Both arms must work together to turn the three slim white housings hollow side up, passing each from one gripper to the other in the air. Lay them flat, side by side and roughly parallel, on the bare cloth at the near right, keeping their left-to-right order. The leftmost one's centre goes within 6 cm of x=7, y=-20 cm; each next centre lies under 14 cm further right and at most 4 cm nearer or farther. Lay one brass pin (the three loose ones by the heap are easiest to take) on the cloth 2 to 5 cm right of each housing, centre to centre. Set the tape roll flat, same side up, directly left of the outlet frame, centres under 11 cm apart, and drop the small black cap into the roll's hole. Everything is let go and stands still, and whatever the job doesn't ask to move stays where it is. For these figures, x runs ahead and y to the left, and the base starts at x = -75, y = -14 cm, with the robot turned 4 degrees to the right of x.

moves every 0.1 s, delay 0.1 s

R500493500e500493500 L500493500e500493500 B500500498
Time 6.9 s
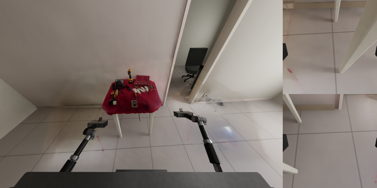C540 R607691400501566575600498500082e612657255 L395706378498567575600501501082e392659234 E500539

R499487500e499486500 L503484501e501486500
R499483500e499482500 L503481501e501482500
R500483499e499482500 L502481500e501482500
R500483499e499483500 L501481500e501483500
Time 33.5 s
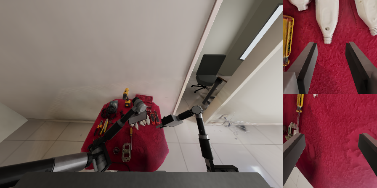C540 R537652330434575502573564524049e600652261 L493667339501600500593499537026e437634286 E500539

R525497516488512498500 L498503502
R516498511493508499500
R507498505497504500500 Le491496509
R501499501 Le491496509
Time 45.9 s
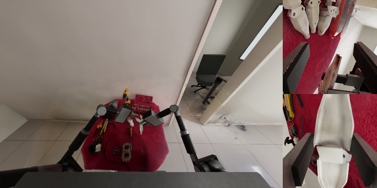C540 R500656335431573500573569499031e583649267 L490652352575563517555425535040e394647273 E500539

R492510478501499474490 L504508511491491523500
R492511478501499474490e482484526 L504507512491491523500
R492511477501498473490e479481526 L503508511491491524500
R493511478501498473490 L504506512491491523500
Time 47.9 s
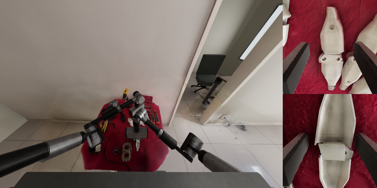C540 R494678315500600500600500502043e568638282 L492670362500600501570499572040e424616309 E500539

R500484500
R508473504500500503500
R517466507500500507500
R536473515500501514507 L500505500
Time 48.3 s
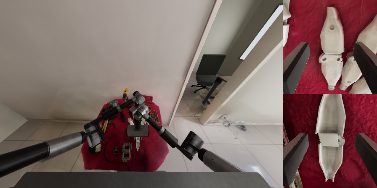C540 R496669316497600500600503502043e571638283 L492670362500600501570500572040e424616309 E500539

R554483522500501519507e568519496 L500510500
R561486524500501521500e573519488 L500513500e498500500
R564487525500501521500 L500514500e498500500
R563486523499502520500 L499512500
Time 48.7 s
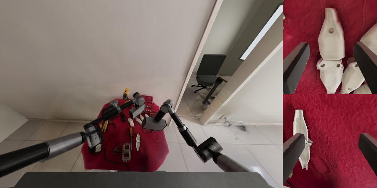C540 R517660325468595500595532503050e594643281 L493674362500600501570499572040e423616309 E500539

R562487523499502520500 L500511499
R554488520500502517500 L500511499
R546491515499502514500 L500510499
R531493511499501510500 L500505500500500500460
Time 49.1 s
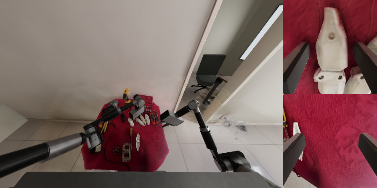C540 R541654334443582501582557501050e615647272 L493679362500600501570499572040e423617308 E500539

R521496507500501506500 L500501500500500500460
R509498504500500503500 L500500500500500500472
R502500500 L500500500500500500472
R500499500 L501500500500500500472
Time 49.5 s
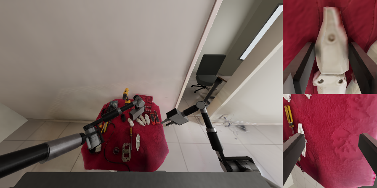C540 R548653337436577500577564500050e621647268 L492680362500600501570499572029e423618308 E500539

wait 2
R497499500500500501500 L500492500
R496498500500500503500 L500484500
R493498500500500505500 L501470500500501499490
R490498500500500506500 L501458500501501497490
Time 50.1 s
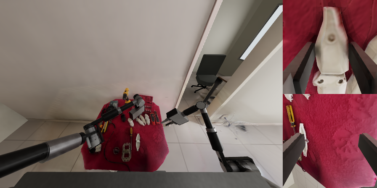C540 R547653337434575500575566500050e620647268 L492676362500600501570500571029e422618308 E500539

R487496499500500508500 L503465497506505488490
R485495500500500510500 L505476494509509479490
R481495500500500512500 L503485491509509476490
R479495500499500513500 L502489491510509476490
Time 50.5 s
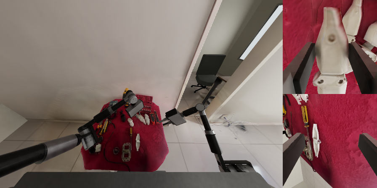C540 R541651337425566501566575501050e617649264 L495661361523597509574476563029e411622306 E500539

R477494500499500515500 L502490490510510477490
R476493500500500516500 L502491490509510477490
R476494500500500515500 L503489491509509477490
R476493500499500515500 L501491490509509477490
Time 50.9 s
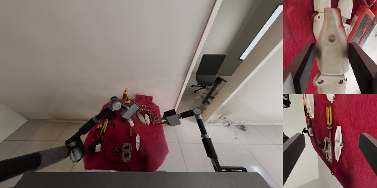C540 R531648337412547500547588501050e609652258 L497655357558579517567441545029e394636292 E500539

R475493500499500516500 L502491490509509477490
R475493500499500516500 L502491490509509477490e483520461
R477494499499500514500 L502490490509510477490e488516466
R478494500500500514500 L502490491508509477490
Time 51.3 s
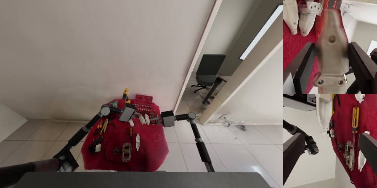C540 R520646337403525500525597501050e600654253 L499649353585550516545414524029e385644277 E500539

R481494500500500512500 L502490492509508477490
R484495500499500510500 L503489491509509477490
R487496500500500509500 L503490492507508480490
R489496500500500507500 L502491494506506483490
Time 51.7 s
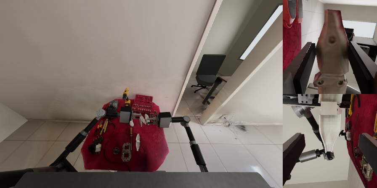C540 R513644338400508500508600501050e592655250 L500644349599515507515401506029e384648268 E500539

R492497500500500505500 L501494497504504489490
R495498500500500503500 L501496499502503493490
R498499500 L501498499501501496490
hold
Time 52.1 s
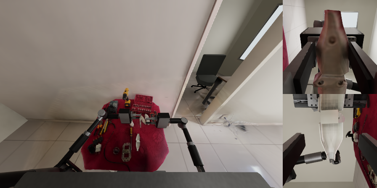C540 R510643338400502500502600500050e589655249 L500642347600500502500400501029e389650266 E500539

hold
hold
hold
R494500500
R488500500
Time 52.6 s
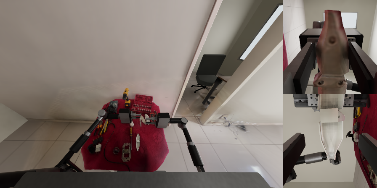C540 R509643338400501500501600500050e588655249 L501642347600499502499400500029e390650266 E500539

R480499500
R475499499
R480499499
R485499499
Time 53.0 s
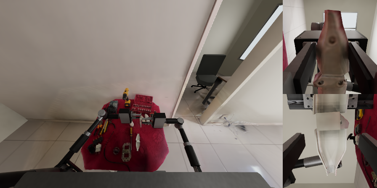C540 R501643338400501501501600500050e584654249 L501642347600499502499400500029e390650266 E500539

R492500499500500500460
R498500500500499500460
R500500500500500500470
R500499500500500500470
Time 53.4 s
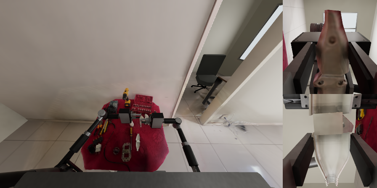C540 R498643338400501500501600500030e582654249 L500642347600499502499400500029e390650266 E500539

R500500500500500500470
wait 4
L499500500500500500516
L499500500500500500516
L499500500500500500507
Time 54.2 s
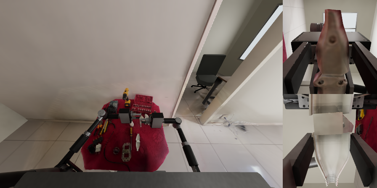C540 R498643338400501500501600500030e582654250 L500642347600499502499400500041e390650266 E500539

hold
R508500500 L491500500
R516500499 L484499500
R515504494500500491490 L477502503499499505495
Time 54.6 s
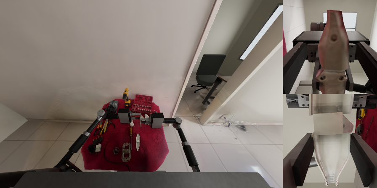C540 R500642337400501500501600501030e583654249 L498642347600499502499400501045e388650266 E500539

R512509490500500483490 L473505505498498510495
R510512486501500478490 L487508509496496517500
R507514483500500475490 L502511512495495523500
R507514482501499474490 L507510511495495524500
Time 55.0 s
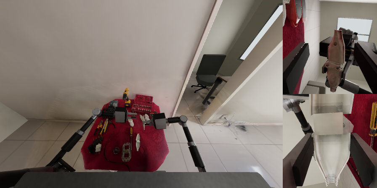C540 R505647333404527501527596499030e591655250 L491645350598520506519402507041e379646269 E500539

R507512483501499473490 L507511513495494525500
R507513484501500473490 L508511512495495525500
R507513483502500473490 L508510513495495525500
R507514482501499473490 L508508513495495524500
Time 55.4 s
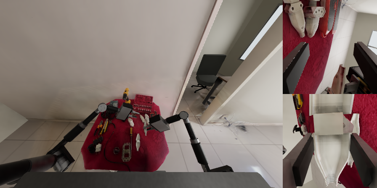C540 R509653325423564500564577499030e596654257 L494651356582556511553418520041e378638284 E500539

R506512484501499474490 L509507513495495524500
R505511484501499474490 L509508514495495525500e540472541
R505510483501499473490 L510507514495495525500e547470538
R506511484501499473490 L510507513494494524500
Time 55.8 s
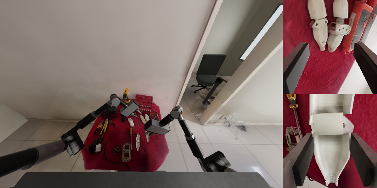C540 R513660317457590500590543500030e593650269 L496656361554584510578446532041e392626302 E500539

R505511483501499474490 L510507514495495524500
R504515484501499476490 L510507513495495524500
R504519486501499479490 L509506513495494524500e565460517
R501525492500499489490 L508512511496496519500e558468507
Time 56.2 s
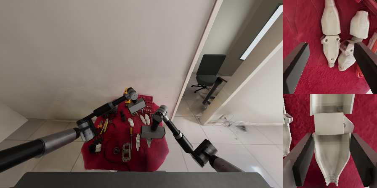C540 R516666310494600500600506501030e585645277 L499661367518598505588481543041e414611314 E500539

R499530498500499497490 L509518507496497514500
R501524499 L505517503498498508500
R502516498 L501516500
R501508499500500500514 L501508499
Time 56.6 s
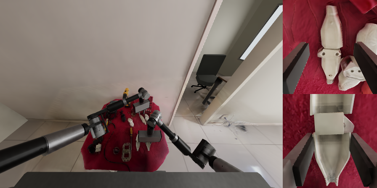C540 R515676308500600501600500502030e584646276 L502668370501600501588499547041e431602316 E500539

R500502500500500500513 L499502499
R500500500500500500506
hold
hold
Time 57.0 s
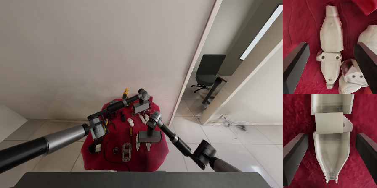C540 R515677308500600501600500501044e585646275 L502670369500600501588499547041e432602315 E500539

hold
R500494500
R500487500
R502477503500500502500
R505469506500500504500
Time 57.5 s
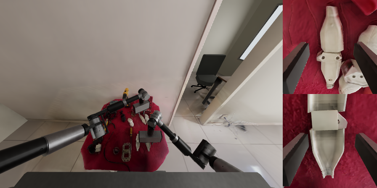C540 R517674308500600500600500502043e586646276 L501670370500600501588499547041e431602315 E500539

R519472518500501512500 L501505499
R531478529500501519500 L502510497
R540482533500502522507 L501513496500501500500
R542483534500501523507 L501514496e504510493
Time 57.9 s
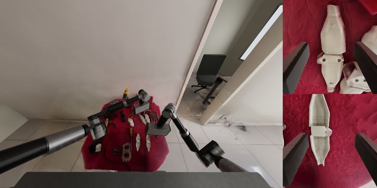C540 R524662317478598500598522502046e595646277 L502672369501600501588499547041e432604314 E500539

R542485533500501522500 L501513498e505509493
R540485532499502521500 L501513498
R534488526499502517500 L500510499
R529490522500502514500 L500509499
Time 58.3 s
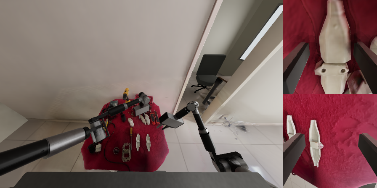C540 R541655331447585500585553502049e612648271 L502678368500600501588499547041e433607313 E500539

R519493515500501510500 L500505500500501500460
R513497510499501506500e501500497 L500502500500501500460
R506498504e498500499 L503499499500501500471e505502497
R501499501 L502497499500500500471
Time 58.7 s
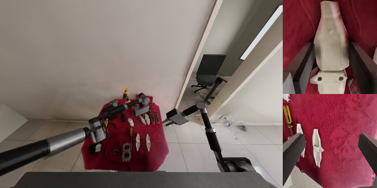C540 R549653337437577501577563500049e617648268 L501680368500600501589499546029e433607312 E500539

L501499499500500500471
hold
hold
R498499500500500501500 L501493500
R496498500500500502500 L501485500
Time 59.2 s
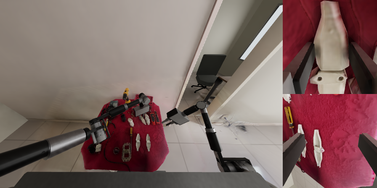C540 R549653337436577501577564500049e617648268 L501679368500600501589500546029e433607312 E500539

R493498500500500505500 L500471500500500498490
R490497500500500507500 L500460500
R487497500500500508500 L500465496503503488490
R485496500500500509500 L500473491506505478490
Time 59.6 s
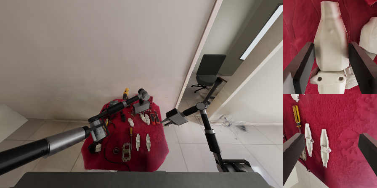C540 R545652337430572501572570500049e615649265 L503666367505600502589495544029e430608312 E500539

R482495500500500512500 L496484487506505476490
R479494500500500514500 L496491487505506476490
R477494500499500514500 L496491486505506475490
R476494500499500515500 L496491486506505476490e456535467
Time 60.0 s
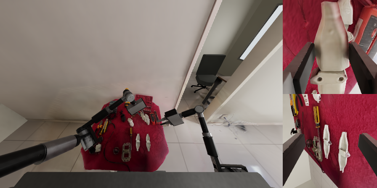C540 R536650337418557501557582501050e609652261 L503657363542591509584458534029e409624305 E500539

R476493500500500516500 L496491486506505476490e462533464
R476494500500500516500 L496490486505506476490
R475494499499500515500 L496490486505505476490
R475493499499500515500 L496490487505505475490
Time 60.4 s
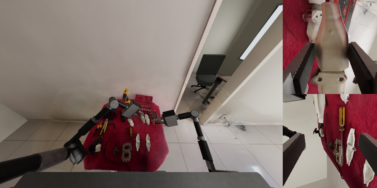C540 R526647337407536501536593501050e601654255 L503651357573567511564426521029e394638289 E500539

R477493500500500515500 L496491486505506475490
R478493500500500514500 L496490487505505476490
R481494500500500512500 L497490487504505476490
R484495500499500511500 L497490487504505476490
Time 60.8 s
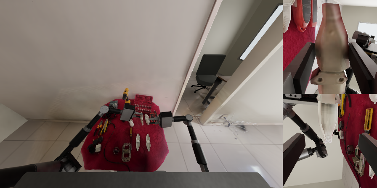C540 R516644338401515500515599501050e592655251 L502645351594533507532406508029e388646273 E500539

R487496500499500508500 L498491489504504479490
R489497500500500506500 L498492492504503483490
R493498500500500505500 L499494494502502489490
R495499500500500504500 L499497497501502493490
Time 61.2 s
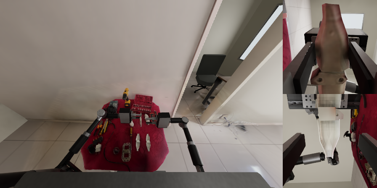C539 R510643338400504500504600500050e586654249 L501641346600504503504400501029e391650265 E500539

R497499500 L499499499501501496490
hold
hold
hold
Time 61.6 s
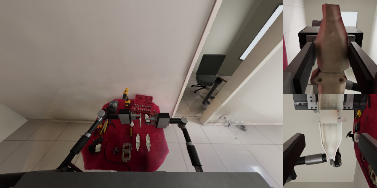C539 R509643338400501500501600501050e585654249 L500642346600499501499400500029e393651264 E500539

hold
R494499500
R489499500
R481499500
R475499500
R479499499
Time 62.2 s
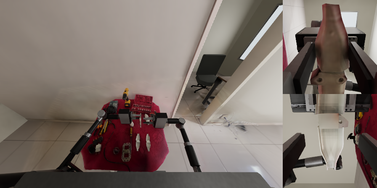C539 R504643338400501501501600500050e582654249 L500641346600499501499400500029e393651264 E500539

R486499499
R493499500500499500460
R498499500500499500460e504500502
R500500500500500500471
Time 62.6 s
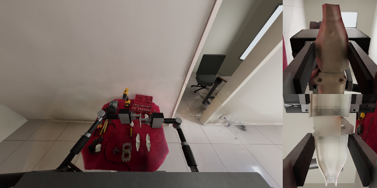C539 R499643338400501501501600500030e579653249 L500641346600499502499400500029e393651264 E500539

R500500500500500499471
R500500500500500500471
hold
hold
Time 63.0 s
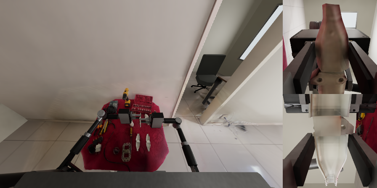C539 R498642338400501501501600500030e580653249 L500641346600499502499400500029e393651264 E500539

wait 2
L500499500500500500516
L500499500500500500516
L499500500500500500508
hold
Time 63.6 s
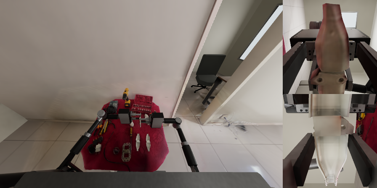C539 R498642338400501501501600500030e580653249 L500641346600499502499400500046e393651264 E500539

R507500500 L493500500
R514500500 L487500500
R518504496500500493490e520504499 L477500501500500502483
R519507492500500486490e526504498 L468501501500500504483
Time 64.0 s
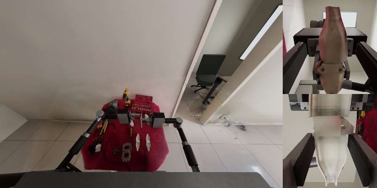C539 R501642337400502500502600500030e583654249 L496641346600499501499400500040e390651264 E500539

R519511488501500481490 L467504503501501512494
R518513485501500477490 L470506504502502519500
R518514484500500476490 L472505505503502522500
R519514484501500475490 L473506506502502523500
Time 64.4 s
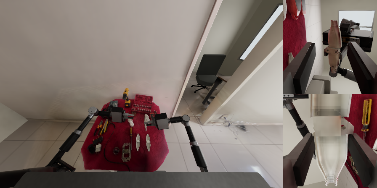C540 R509647333404527500527596500030e592655249 L485643346599516500516401500029e379647266 E500539

R519513485501500475490 L474506505502502523500
R518511485501500476490 L474505505503502523500
R519512485501499475490 L474505506503502523500
R518512485501499475490 L474505506503502523500
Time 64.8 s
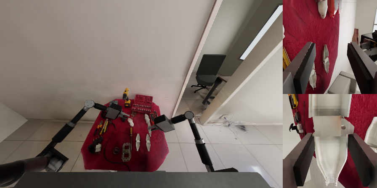C540 R518654324424565500565576500030e601654256 L472647348585553498553415496029e366636279 E500539

R518511485501500476490 L474504506502502523500
R518511484501500476490 L475504506502502522500
R518511485501499476490 L475504506503503522500
R517512486501499475490 L474504506503503523500
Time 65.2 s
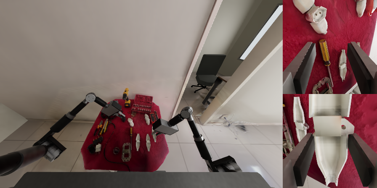C540 R527659317454589500589546500030e603651266 L460650350561579497579439491029e362625291 E500539

R517511486501499476490 L474503506503502523500
R517510484501499476490 L475503506502502522500
R514517487501499480490 L476504506502502522500
R510523491500499485490 L477504505502502521500
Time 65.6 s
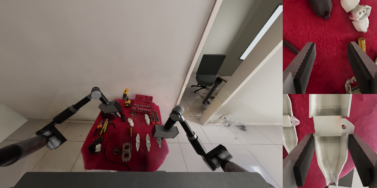C540 R535665311489599500599511501030e601648274 L448652352529596498595471487029e364614302 E500539

R506526495500500491490 L481502504502502517500
R501526498 L485501504501502514500
R500520498 L489502502501501510500e514503505
R501514498 L494501502501500506500e513509500
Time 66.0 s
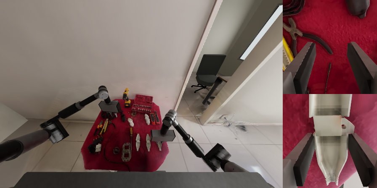C540 R537675309500600501600500501030e601648273 L440654354505600500599495485029e368608308 E500539

R500507499500500500514
R500502500500500500514
R500501500500500500507
hold
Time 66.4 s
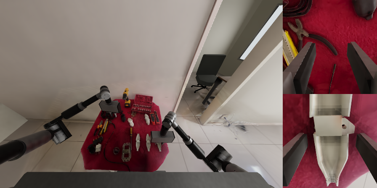C540 R537678309500600501600500501045e602649271 L439654354501600500599499485029e371610309 E500539

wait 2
R500491500
R500484500
R495473507
R490463514
